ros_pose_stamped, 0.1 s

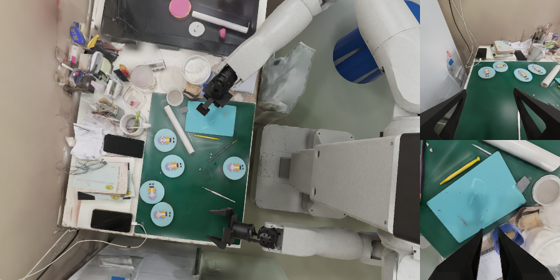R 491 -238 63, 17 20 -97, 83 -56 3, 28. L 452 232 152, 95 -2 -32, -2 -100 1, 89. Camera 483 -13 1214, 0 -6 -100, -99 -11 0
right_pose: {position: {x: 0.4910, y: -0.2380, z: 0.0628}, orientation: {x: -0.876, y: -0.465, z: -0.121, w: 0.050}}
right_gripper: {position: 0.0284}
left_pose: {position: {x: 0.4525, y: 0.2320, z: 0.1515}, orientation: {x: 0.813, y: -0.003, z: 0.582, w: 0.011}}
left_gripper: {position: 0.0892}

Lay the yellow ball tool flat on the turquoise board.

right_pose: {position: {x: 0.4891, y: -0.1980, z: 0.0676}, orientation: {x: -0.930, y: -0.340, z: -0.124, w: 0.058}}
right_gripper: {position: 0.0280}
